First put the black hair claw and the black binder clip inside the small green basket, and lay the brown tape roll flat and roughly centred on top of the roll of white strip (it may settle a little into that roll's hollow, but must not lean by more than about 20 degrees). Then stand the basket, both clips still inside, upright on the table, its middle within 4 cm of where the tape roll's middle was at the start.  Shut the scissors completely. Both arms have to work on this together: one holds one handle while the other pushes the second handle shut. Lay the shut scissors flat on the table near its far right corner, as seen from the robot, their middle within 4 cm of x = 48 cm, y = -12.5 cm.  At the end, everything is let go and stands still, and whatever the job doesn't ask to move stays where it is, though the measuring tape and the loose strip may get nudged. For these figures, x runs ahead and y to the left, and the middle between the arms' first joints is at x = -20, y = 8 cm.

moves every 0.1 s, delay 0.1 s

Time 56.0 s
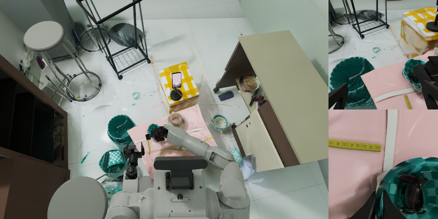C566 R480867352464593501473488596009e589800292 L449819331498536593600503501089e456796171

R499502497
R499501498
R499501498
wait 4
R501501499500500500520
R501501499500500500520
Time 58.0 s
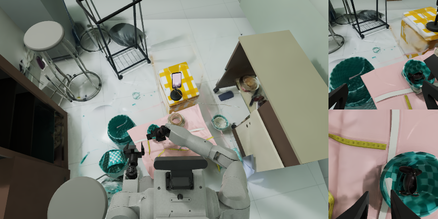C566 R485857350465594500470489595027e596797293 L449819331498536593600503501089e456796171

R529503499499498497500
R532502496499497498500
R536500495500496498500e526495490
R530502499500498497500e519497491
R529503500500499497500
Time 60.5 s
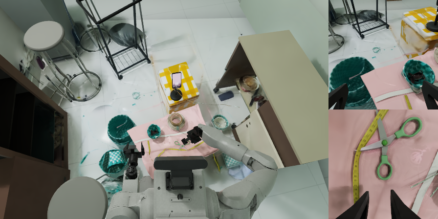C566 R550861344482598490449500586027e638778280 L449819331498536593600503501089e456796171

R501510498
R500509499
R499508499
R498508499
R498505499
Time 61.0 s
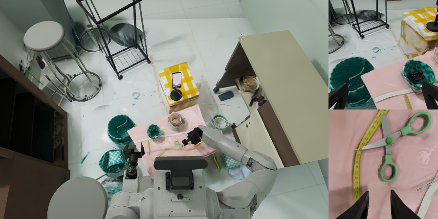C566 R551865343483598490449500586027e638779280 L449819331498536593600503501089e456796171

R498503499e497505497
R498501500e497505498
R498501499
hold
hold
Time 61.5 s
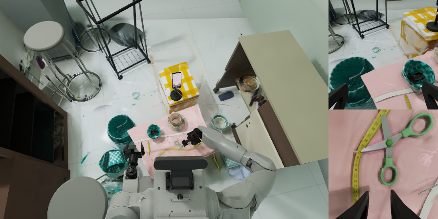C566 R550866342482598490449500586027e637780279 L449819331498536593600503501089e456796171

hold
R497509499500499500494
R496516498500500500494
R495518498
R495516495
R496511497
R497508499
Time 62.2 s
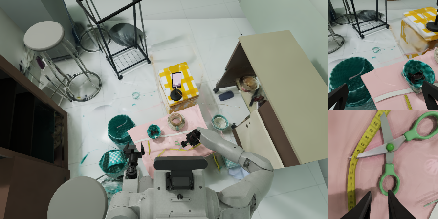C566 R549872342483598489449500586021e634783279 L449819331498536593600503501089e456796171

R498508500
R498508500
R498509498
R497509498
R498506498
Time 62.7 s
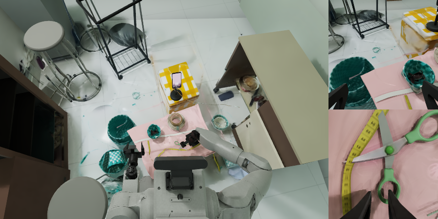C566 R548876342483598490449500586021e633784279 L449819331498536593600503501089e456796171

R499503499
hold
hold
hold
R500501500500500500479 L500500500500500500460
R500501500500500500479 L500500500500500500460
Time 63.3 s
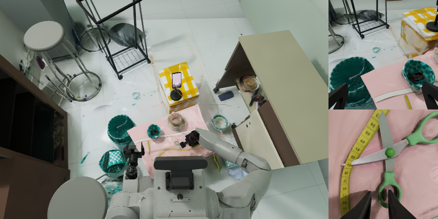C566 R548877342483598490449500586021e632785278 L449819331498536593600503501089e456796171

R500501500500500500493 L500500500500500500460
R500501499500500500494 L500500500500500500460
R500500500500500500494 L500500500500500500475
R499500500500500500495 L500500500500500500492
hold
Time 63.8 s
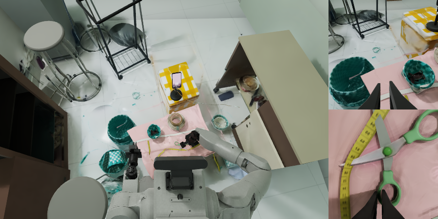C566 R548877342483598490449500586006e632785279 L449819331498536593600503501011e456796171

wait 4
R500498506
R501495512
R500491513
R500488512
R497476507
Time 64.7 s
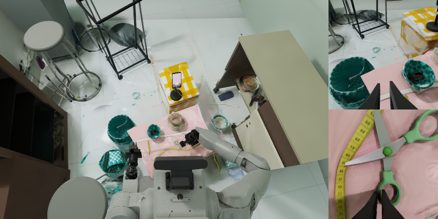C566 R548876343483598489449501586006e632785280 L449819331498536593600503501012e456796171

R495464504
R495468503
R497471500498494503495
R496472494495488506495
R492470492495487507495
